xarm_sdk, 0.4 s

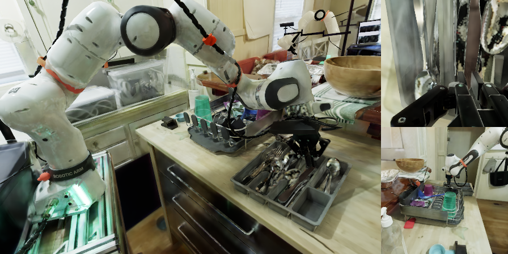R 728 -256 40, 11 -29 -95, -32 90 -31, 11. Camera 172 -647 495, 30 84 -44, 92 -38 -10
arm.set_servo_cartesian([728.0, -256.1, 39.8, -162.0, 0.5, -160.4])
arm.set_gripper_position(105)

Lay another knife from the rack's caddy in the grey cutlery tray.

arm.set_servo_cartesian([723.7, -214.8, 129.8, -160.9, 3.0, -158.5])
arm.set_gripper_position(339)
